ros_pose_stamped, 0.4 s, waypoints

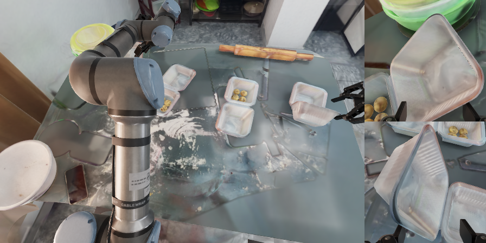R 558 -472 151, 11 56 -82, 99 1 14, 71. L 807 382 113, -3 63 -78, 92 -29 -27, 73. Camera 65 -25 781, 49 15 -86, 19 -98 -6
right_pose: {position: {x: 0.5581, y: -0.4721, z: 0.1514}, orientation: {x: -0.657, y: -0.693, z: -0.252, w: 0.158}}
right_gripper: {position: 0.0705}
left_pose: {position: {x: 0.8073, y: 0.3822, z: 0.1125}, orientation: {x: -0.784, y: -0.524, z: -0.170, w: 0.285}}
left_gripper: {position: 0.0728}

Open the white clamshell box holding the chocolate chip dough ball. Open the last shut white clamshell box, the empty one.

right_pose: {position: {x: 0.5400, y: -0.4800, z: 0.1257}, orientation: {x: -0.660, y: -0.692, z: -0.261, w: 0.134}}
right_gripper: {position: 0.0702}
left_pose: {position: {x: 0.8141, y: 0.3851, z: 0.0998}, orientation: {x: -0.812, y: -0.469, z: -0.158, w: 0.308}}
left_gripper: {position: 0.0733}
